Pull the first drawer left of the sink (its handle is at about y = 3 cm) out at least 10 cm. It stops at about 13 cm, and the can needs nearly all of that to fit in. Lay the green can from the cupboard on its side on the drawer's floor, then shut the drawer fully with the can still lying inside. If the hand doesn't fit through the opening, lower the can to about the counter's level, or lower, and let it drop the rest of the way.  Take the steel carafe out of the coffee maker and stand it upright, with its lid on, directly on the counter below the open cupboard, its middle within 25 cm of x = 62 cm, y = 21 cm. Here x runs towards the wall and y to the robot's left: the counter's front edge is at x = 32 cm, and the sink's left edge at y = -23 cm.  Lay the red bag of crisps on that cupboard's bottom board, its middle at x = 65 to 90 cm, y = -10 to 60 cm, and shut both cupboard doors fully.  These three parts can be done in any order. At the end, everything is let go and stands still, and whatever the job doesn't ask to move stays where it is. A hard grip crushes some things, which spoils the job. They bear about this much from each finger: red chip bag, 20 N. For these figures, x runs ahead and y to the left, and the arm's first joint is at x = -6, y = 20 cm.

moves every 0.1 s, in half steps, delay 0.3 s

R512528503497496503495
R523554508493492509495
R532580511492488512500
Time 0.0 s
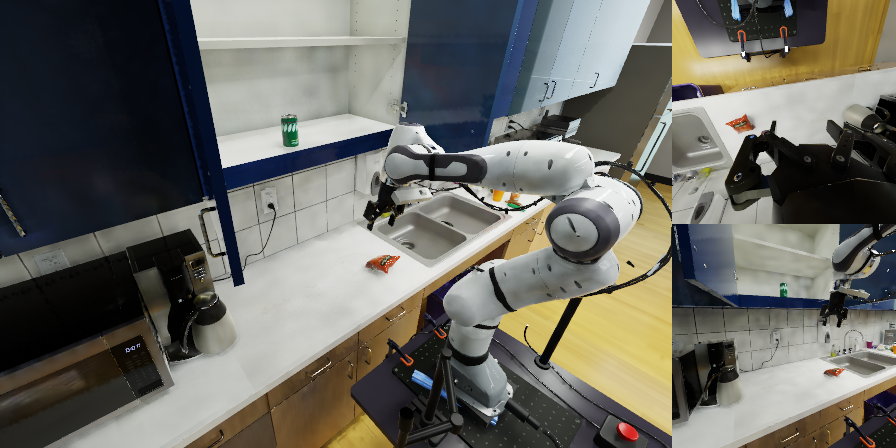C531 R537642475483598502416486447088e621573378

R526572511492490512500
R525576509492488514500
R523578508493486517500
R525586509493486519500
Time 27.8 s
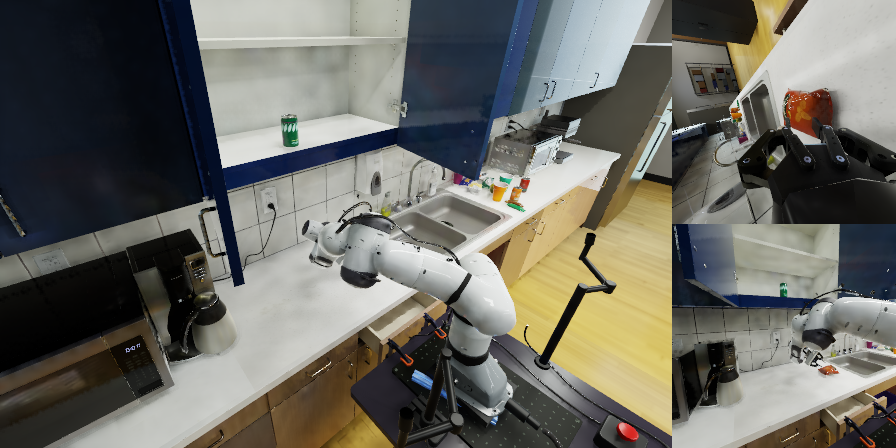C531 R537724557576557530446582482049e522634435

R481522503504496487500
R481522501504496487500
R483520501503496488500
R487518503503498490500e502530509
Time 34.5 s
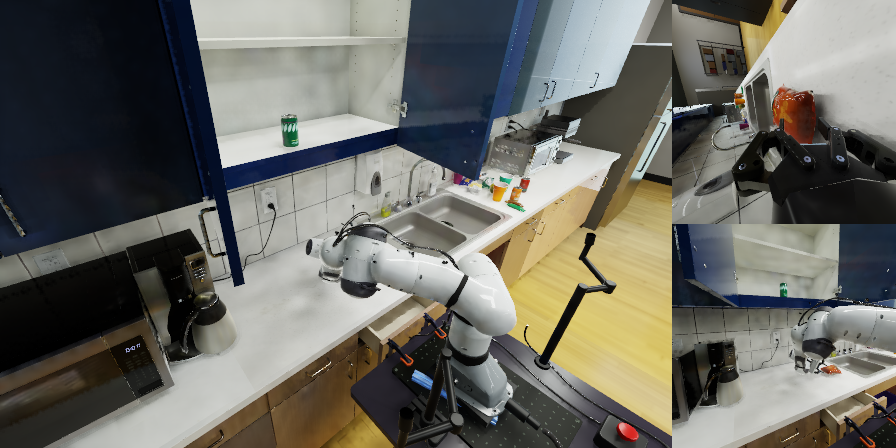C531 R541736558577549541458587475063e521641434

R540502528507500496500
R541500530507500498500
R538498529507498498500
R530490525507498498500
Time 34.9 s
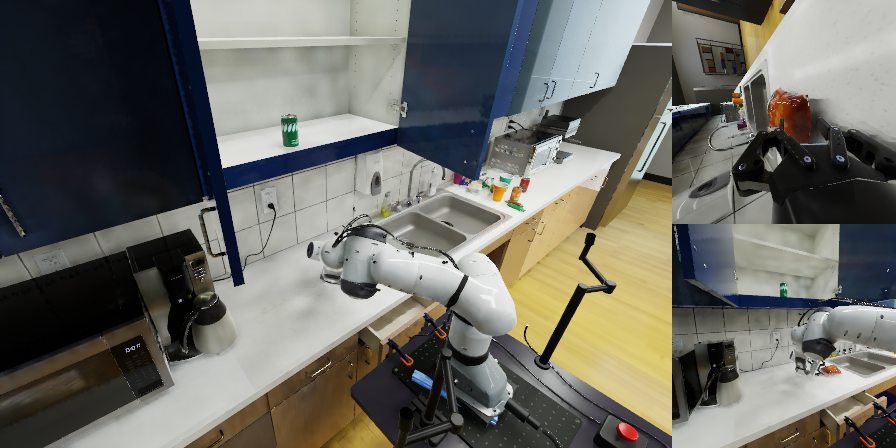C531 R543738558577549541458587474063e521642434

R522480519507498498500
R516474517505498497500e500490500
R515472514e500486500
R512476510
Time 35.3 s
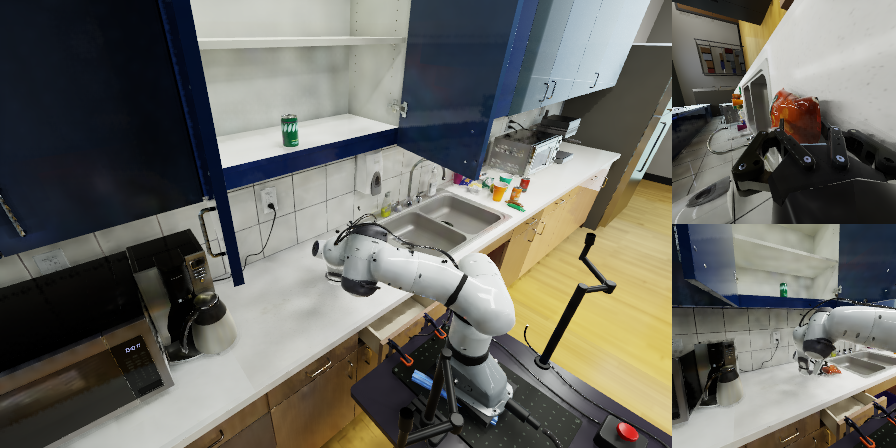C531 R548739561576550541457587475063e522642436

R509482507
R509494507506502502500
R509504507508502500500
R509510507510504501500
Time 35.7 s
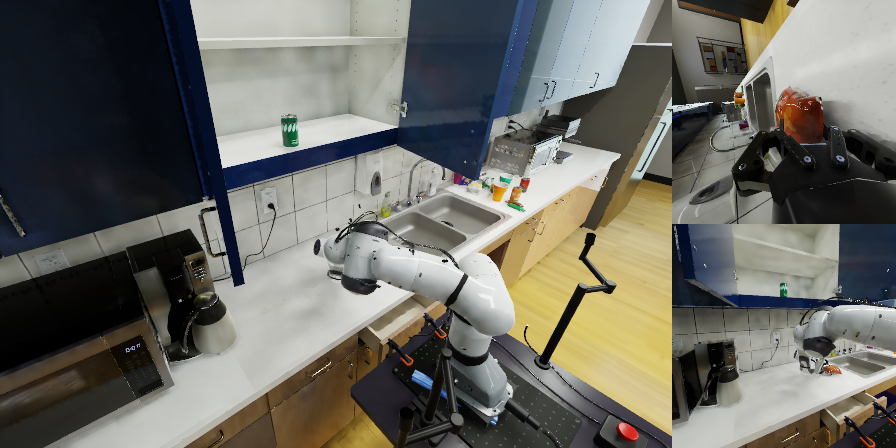C531 R549736562577549542459587475063e522640436

R512512508510502501500
R515514513509502498500
R519514516509502498500
R518514517507500498500
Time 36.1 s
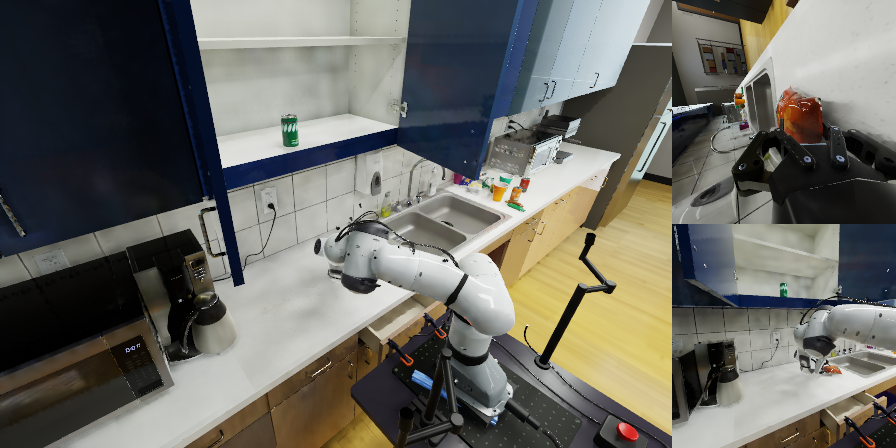C531 R550736562576549542458587476063e522640436

R512510516507500498500
R506508514507500498500
R503504513507500498500
R501504513507500498500
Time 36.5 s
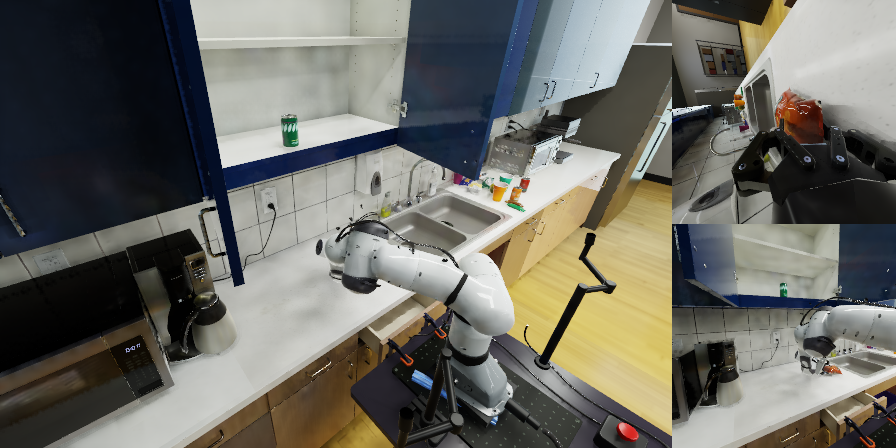C531 R552738562577549542457587476063e523641437

R501502513507500498500
R501502513507500498500
R501502513507500498500
R501500511507500498500
R502498509
R502496507
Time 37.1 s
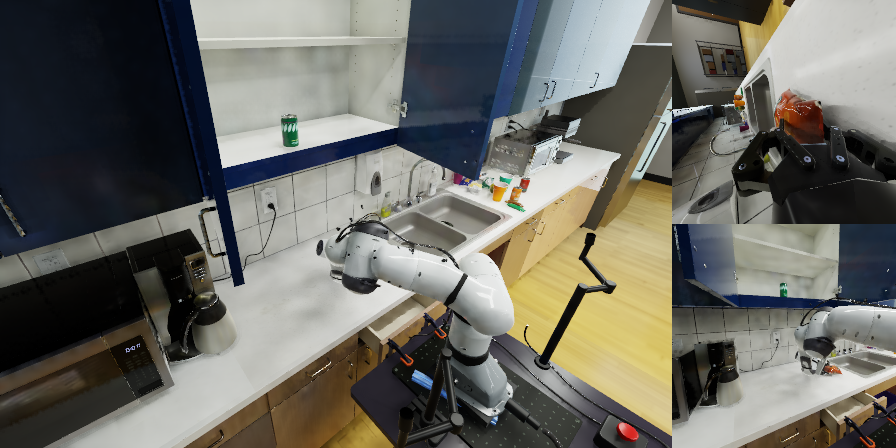C531 R552739563577549542457587477063e523641438

R501496502
hold
R499498498
R497498495
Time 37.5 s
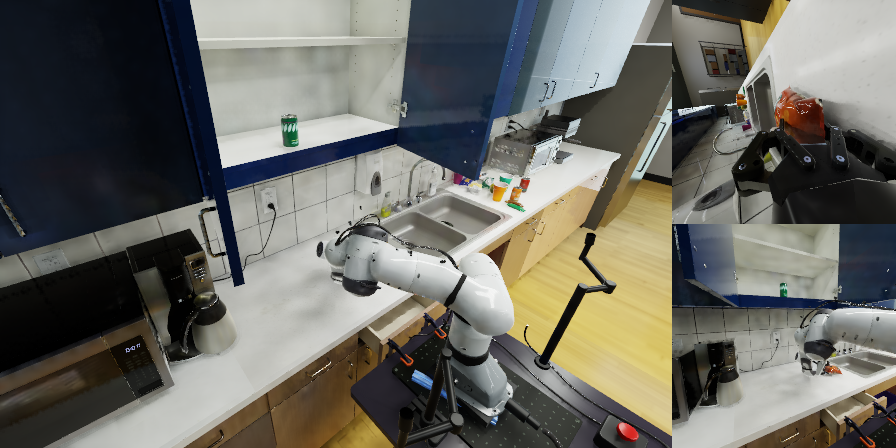C531 R552739564577547543458588479063e523644438

R497500495
R500500494
R500500494
R501500496
R503500497
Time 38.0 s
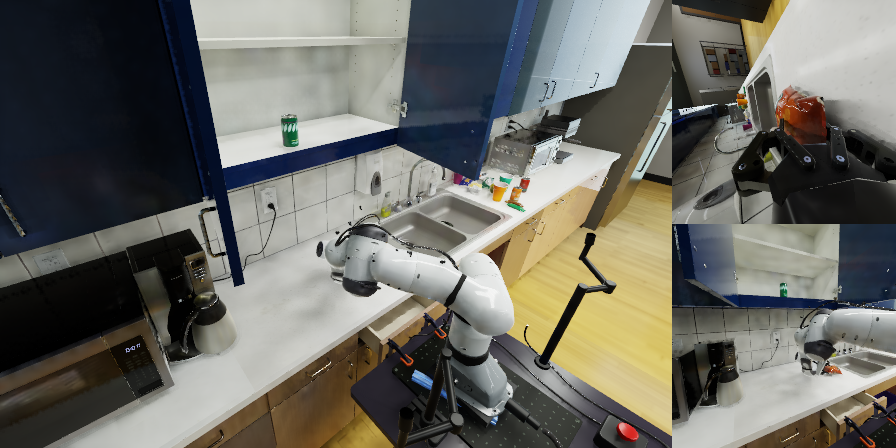C531 R552739565577547543458588480063e523644438

R503498497
R503498497
R503498497
R503498497
R503498497
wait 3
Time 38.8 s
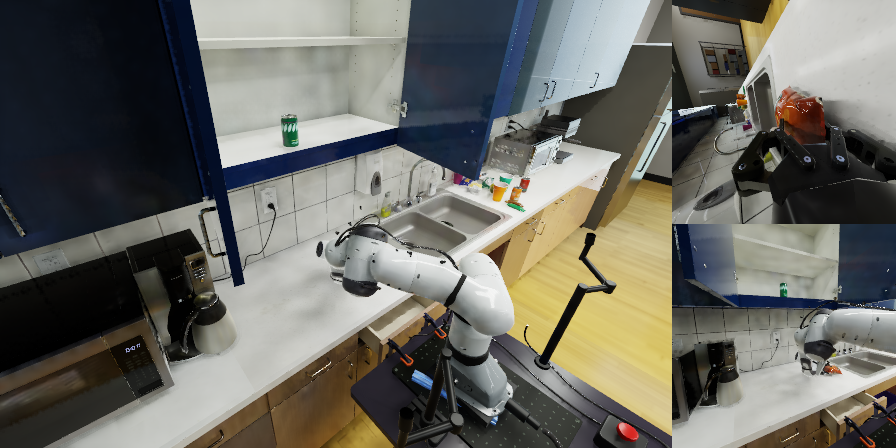C531 R552739564577547543458588480063e523644438

hold
R500500500498500499485
R500500500498500499485
R500500500498500499487
hold
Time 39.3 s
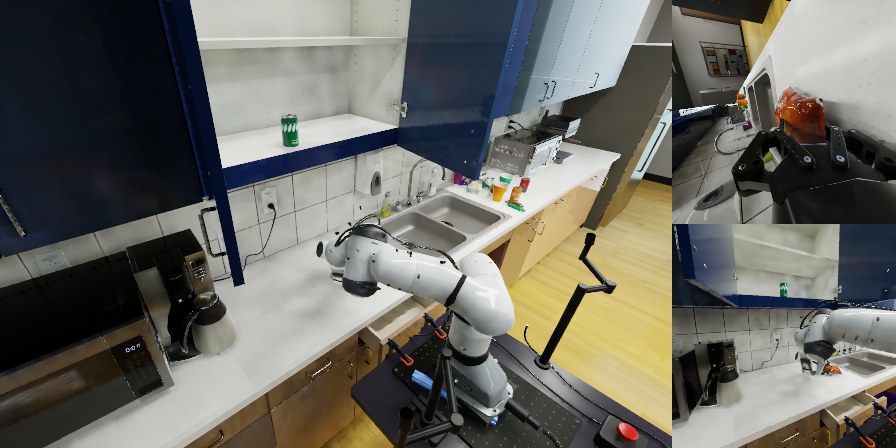C531 R552739564577547543458588480062e522644437

hold
hold
hold
hold
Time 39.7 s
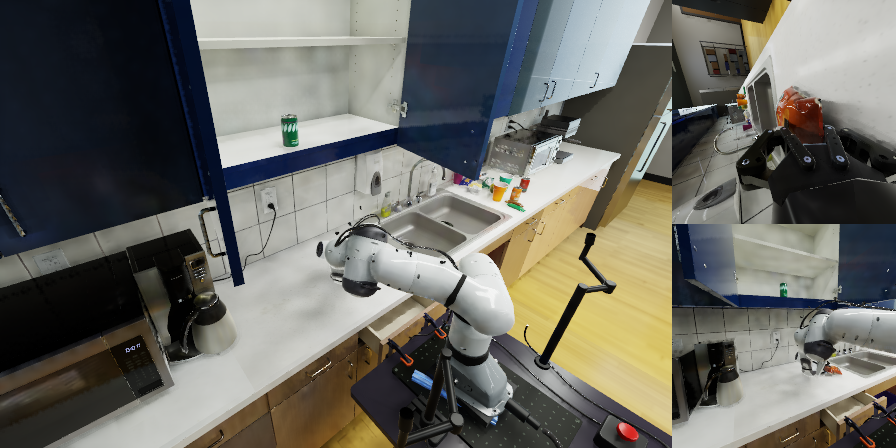C531 R552739564577546543458589479048e522644437

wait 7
R491452495507500491500
R486404490512500480500
R486408492511498482500
R486434492508496486500
R496466493505496491500
R507484498504496493500
R512488501504498493500
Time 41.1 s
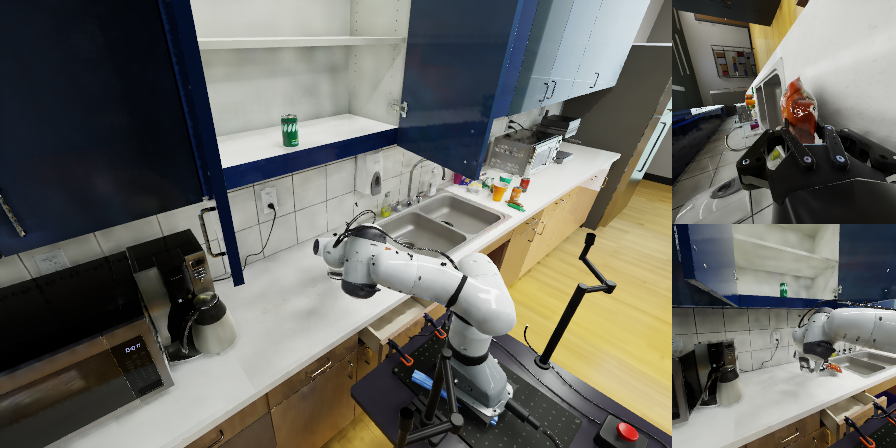C531 R551730564580541544463591483048e521643434

R510488503504496495500
R503490503503496497500
R499494502
R496498501
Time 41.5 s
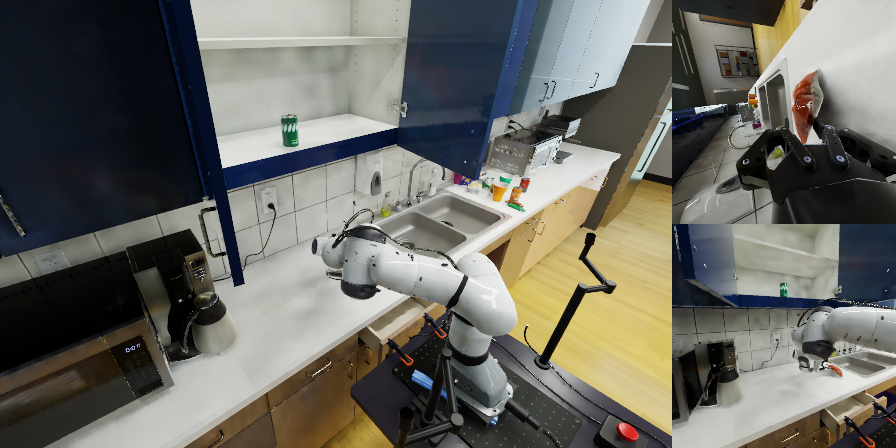C531 R551727563581539544465592483048e521642433

R496500501
R497502503
hold
hold
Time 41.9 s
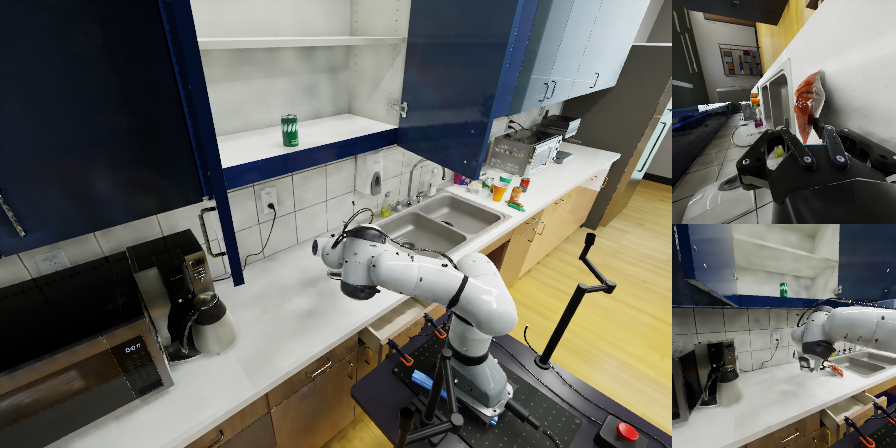C531 R551726563581537545467593483048e521642432

hold
hold
hold
R500458477504502495500
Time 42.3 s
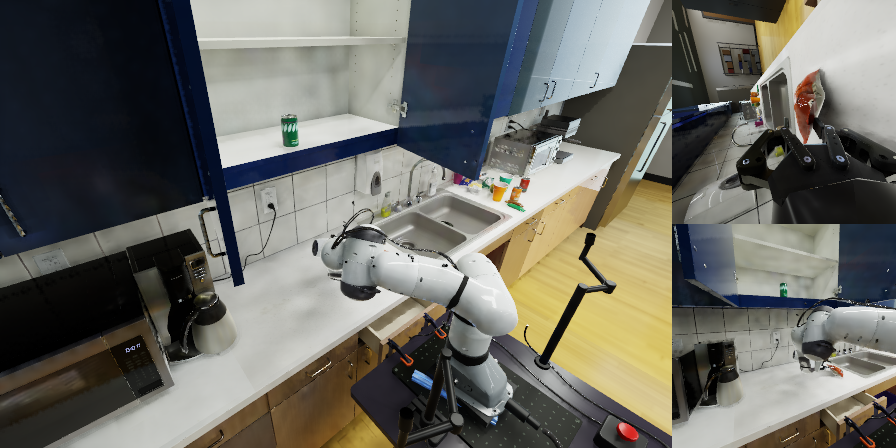C531 R551726563581537546466593483048e521642432

R498416454506502487500
R498378431507504481500
R496358412508506479500
R496352401508506479500
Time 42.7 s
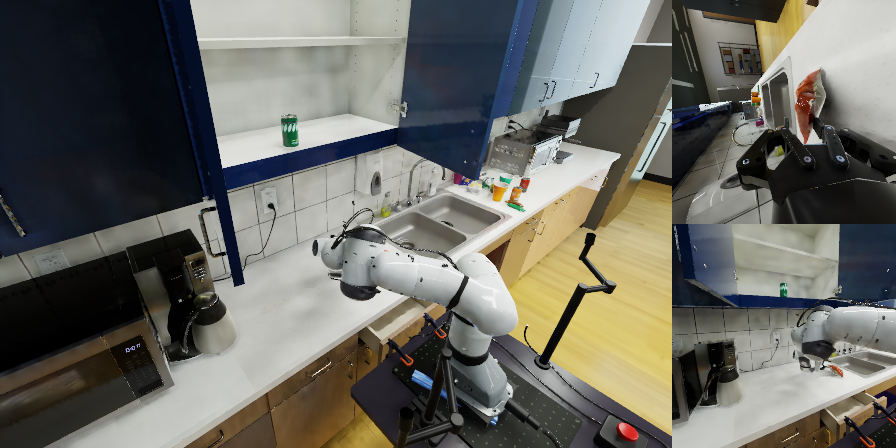C531 R551724563581536547467593484048e520641430

R501354401508506479500
R504356404506506479500e506426402
R507356407505506481500e513426408
R504356410507506481500
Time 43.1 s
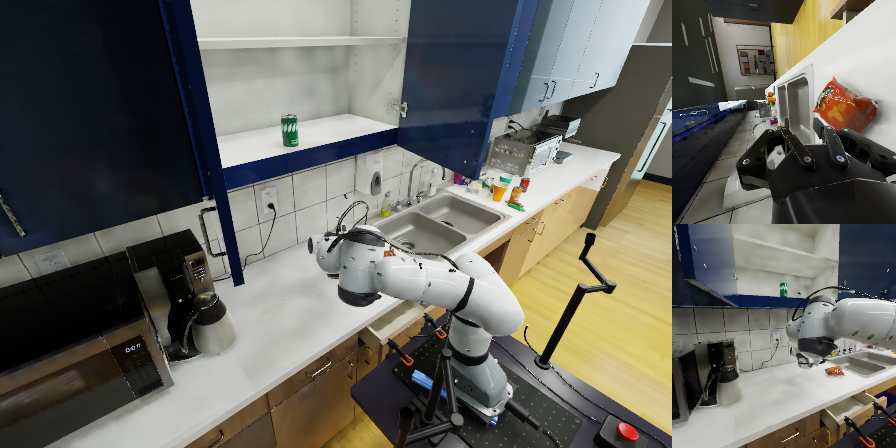C531 R550704554584525548477597490048e518634417

R504354412507508483500
R500354411507506483500
R497352412505506483500
R492350417505504483500
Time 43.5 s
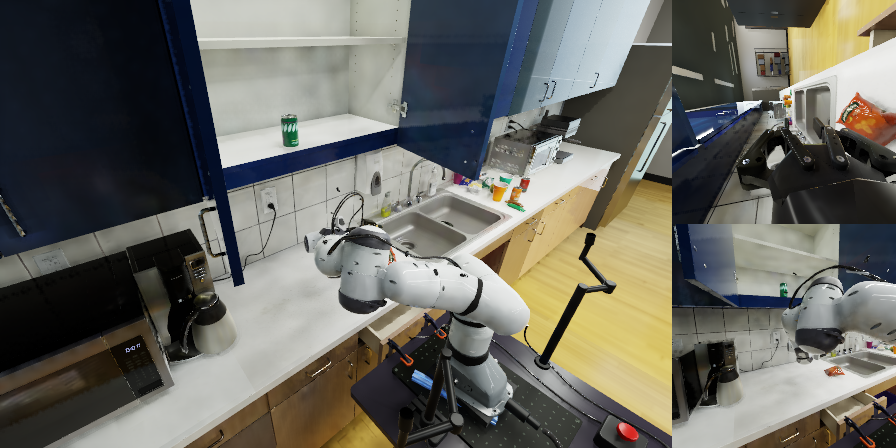C531 R550682541587512548489599495048e519626403

R487348422504502485500
R480346430504500487500e544436431
R475344435503498488500e549434437
R468342443502496492500
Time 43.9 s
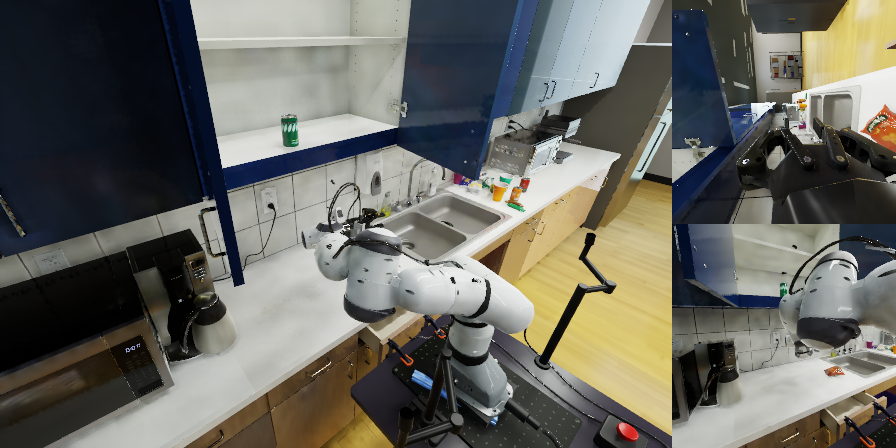C531 R550661530588501547499600500048e523619390

R462342450502496494500
R455340459499494498500
R449340467498492499500e553436467
R440338475498488501500
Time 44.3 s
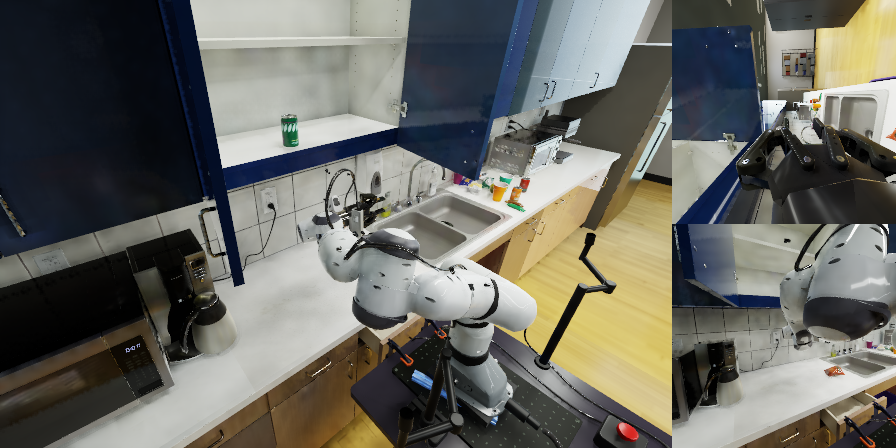C531 R548638522587492549507600504048e528613380

R432336483497486503500
R424336491496484507500
R419336498495482509500
R412338509495480511500
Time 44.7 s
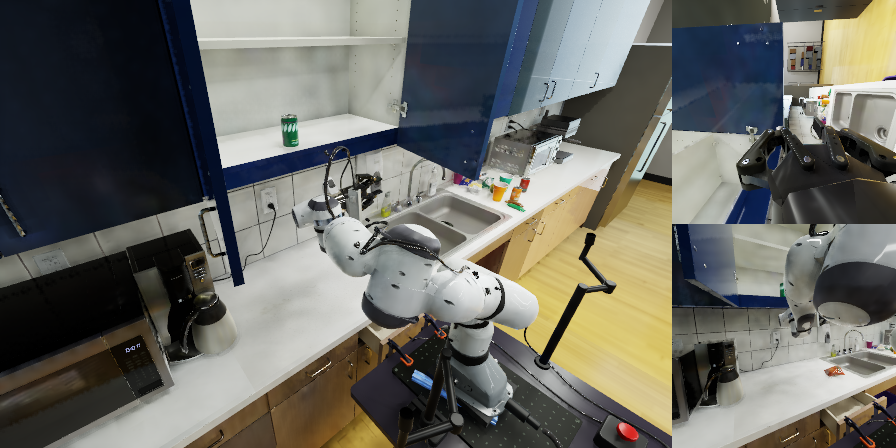C531 R542617519584489554510599504048e534606375

R430380505495484511500
R424378512495482511500e531446529
R417370516492478512500
R403350521492474512500
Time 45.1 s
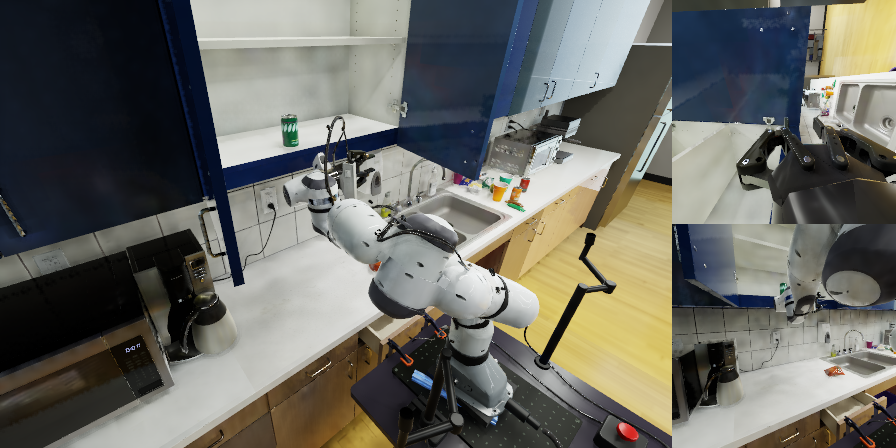C531 R534596520579492560508600503048e539599375

R421378515495480511500
R420370517494480513500
R416362520492478512500
R400348530490472512500
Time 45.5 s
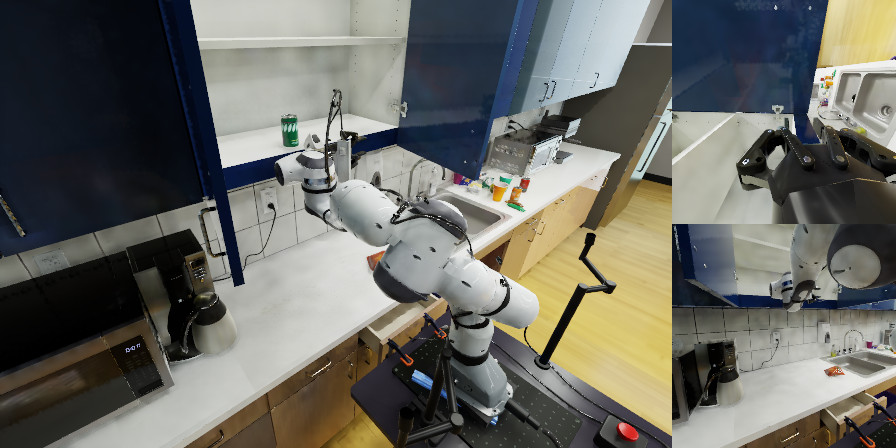C531 R525582524574497567504600500048e543593379

R414380520493476510500
R410384525490472514500
R409414537483466516500
R403430550479460517500
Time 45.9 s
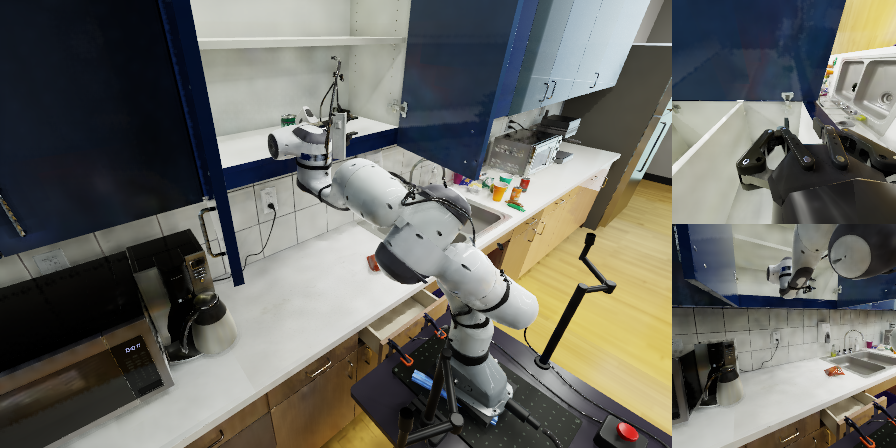C531 R518566529568502574501600497048e545587386

R416448541481464516500
R427474546479462515500
R430496549475460514500
R435506540478464511500
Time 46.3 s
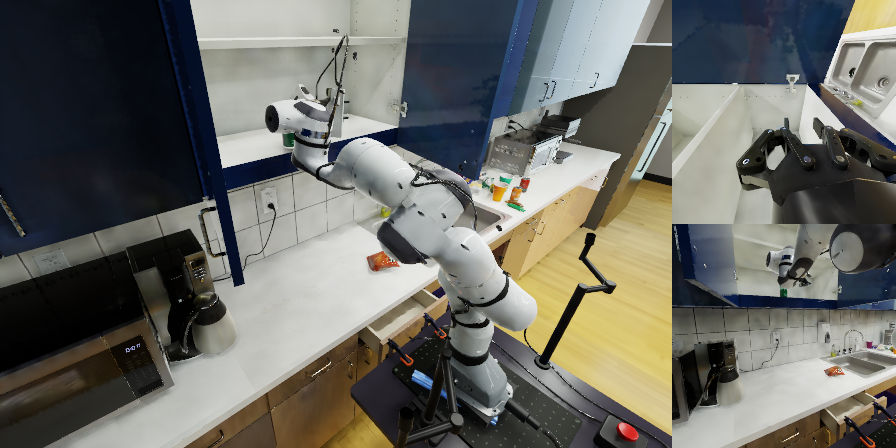C531 R510556538557511581496599490048e548582396

R438514543478462511500
R440518545476460510500
R441520540478462511500
R444526545476462510500
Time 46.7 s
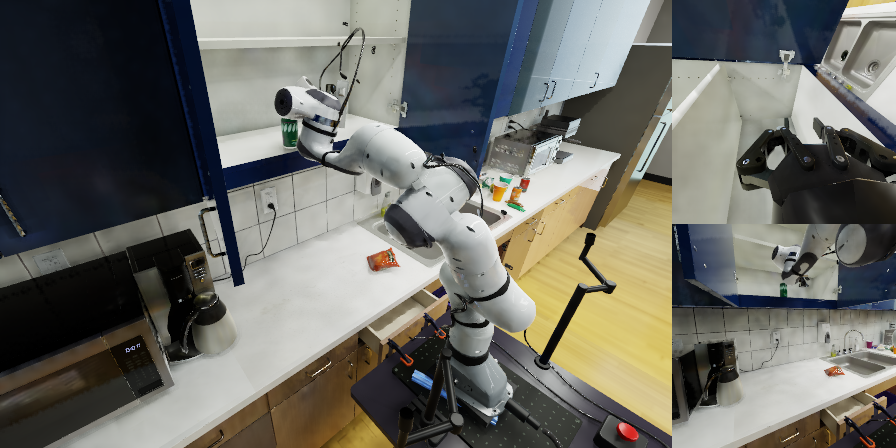C531 R506558548544522587493597479048e553578404

R442530550476460510500
R446526545477462508500
R447524541479468509500
R447516533479474507500
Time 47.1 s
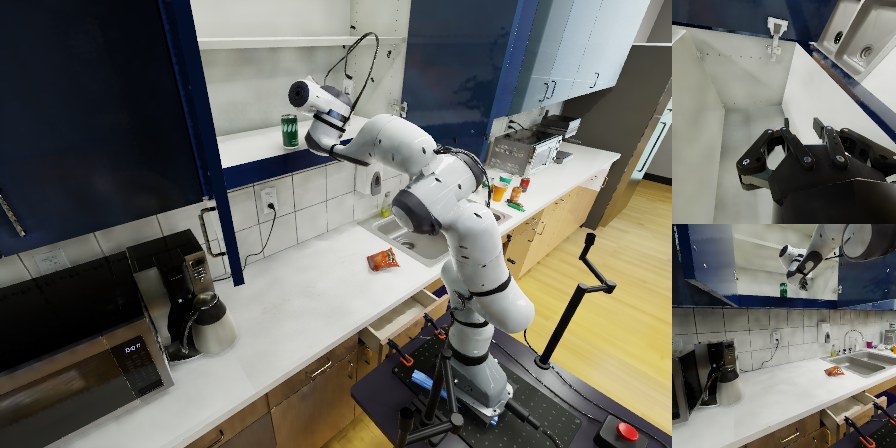C531 R503564558528533590492594467048e558575410

R445510526484478506500
R444504522487482503500
R450498509492486500500
R451498505494490498500
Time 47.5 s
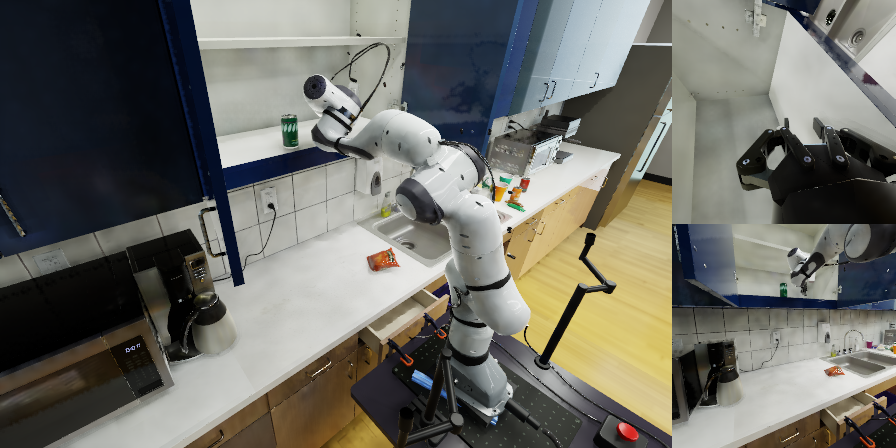C531 R500572567515545588492589456048e561574418

R451500505495492496500
R453504506495494496500
R455508506493496494500
R457510505494496492500
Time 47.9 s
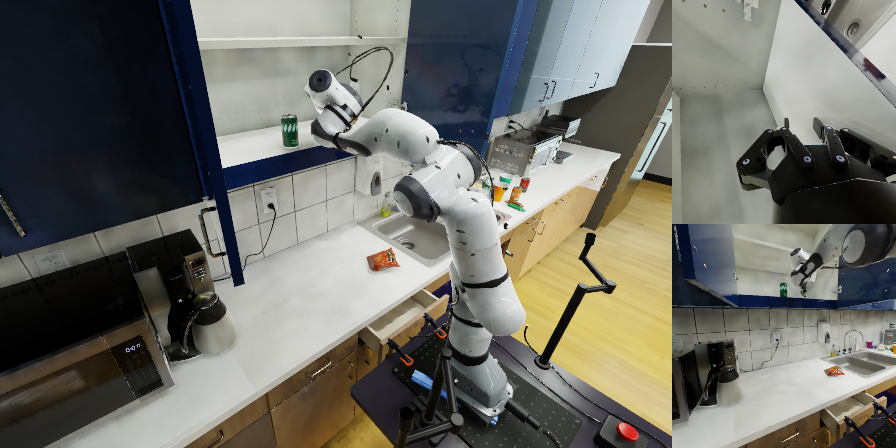C531 R498573571509550586492586450048e560575422

R457512505494496492500
R458514503491498493500
R461512499493498494500
R464508496496498493500
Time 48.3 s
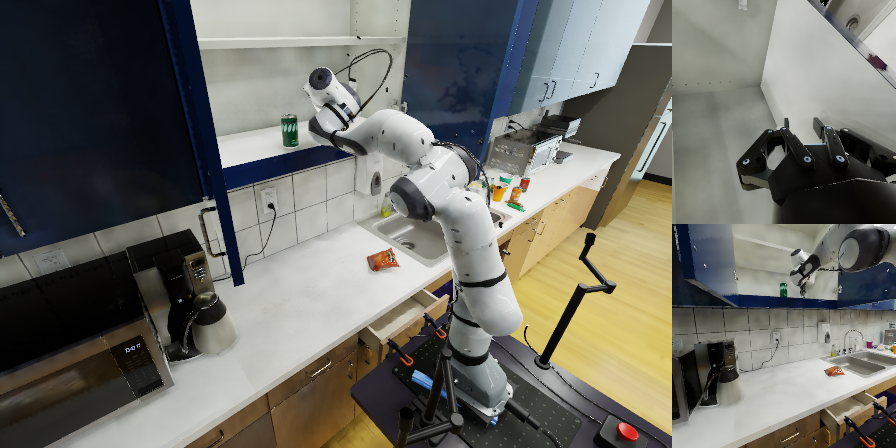C531 R497574573507552585492585448048e559577425

R465506492496496493500
R465508490496496493500
R466508488496496493500
R468508489496496493500
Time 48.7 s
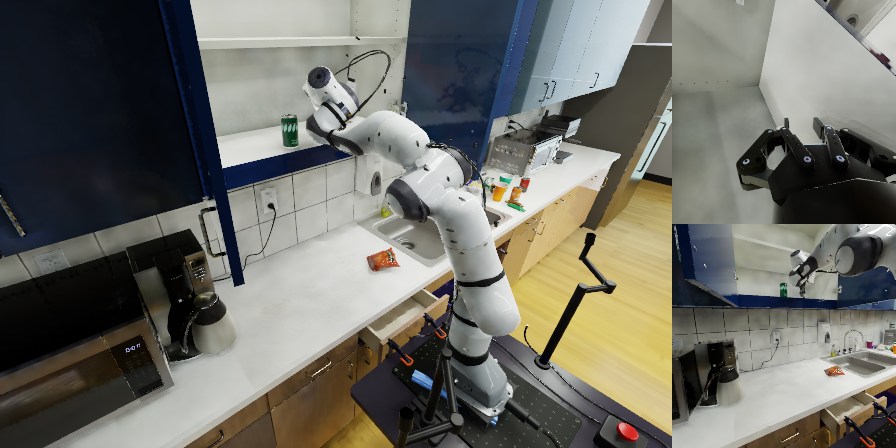C531 R496575574508553584491584447048e557578427

R469506491498498493500
R478502496
R490500499
hold
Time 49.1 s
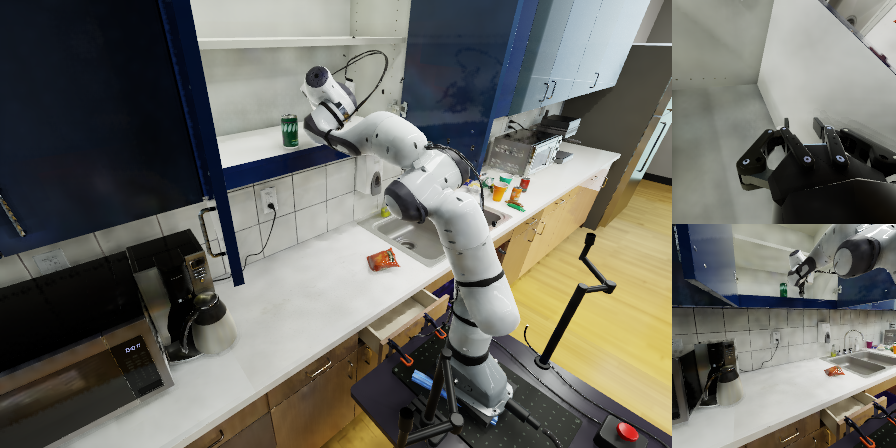C531 R493576573507555583493584446048e556579427

R506496502
R506496500
R504498499
R501500496
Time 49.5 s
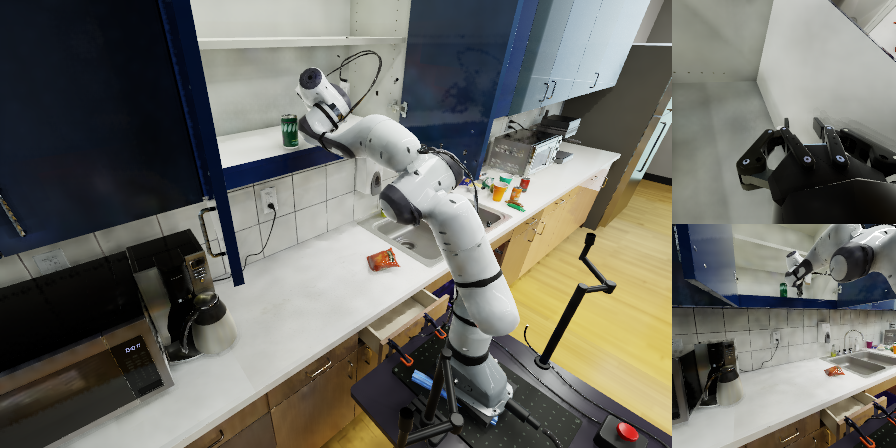C531 R491576573509554583495584446048e553581428

R501502496
R501502496
R501502496
R501502496
R501502496
R499502496
R499504496
R499504496
R501506498
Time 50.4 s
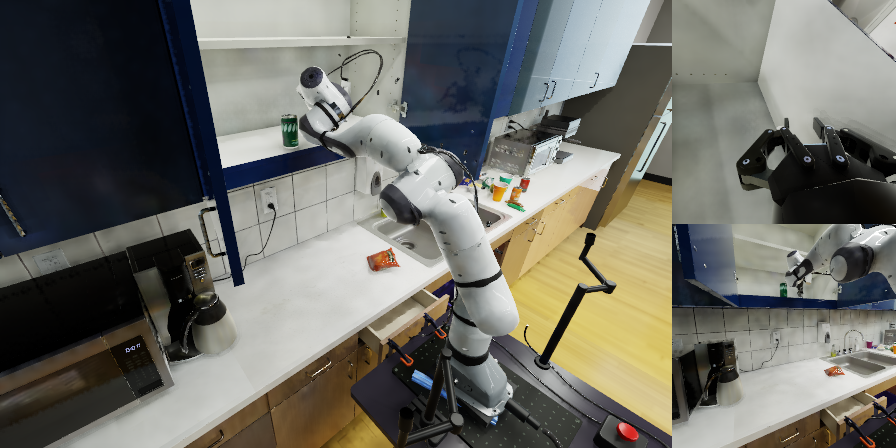C531 R492575574509554584495584446048e553581428

R502504499
hold
hold
hold
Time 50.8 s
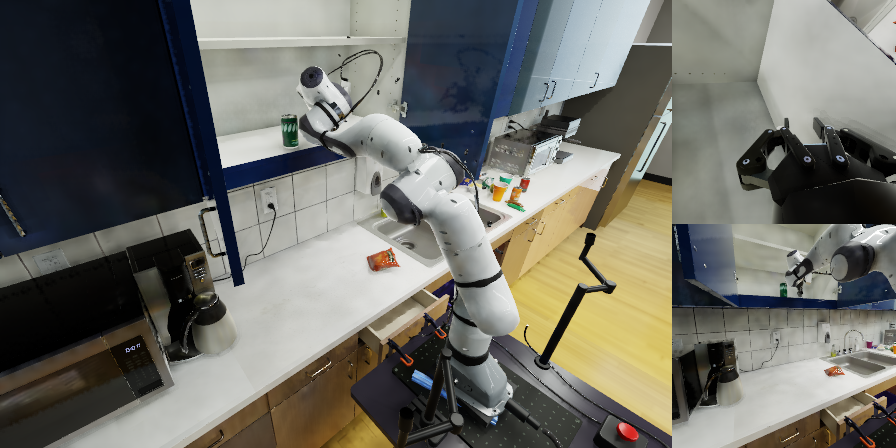C531 R491576573508555583495584446048e554581428

hold
hold
R497484474502500501511
R496472449502500501511
R494460426502500501509
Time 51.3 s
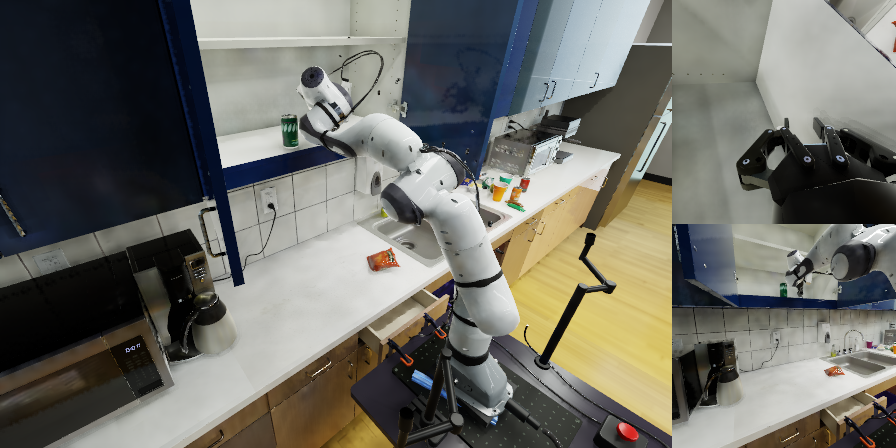C531 R492576573508555583495583445048e554580427

R496466432
R497470429498502508510
R499470427497504512510
R500466419498504514508
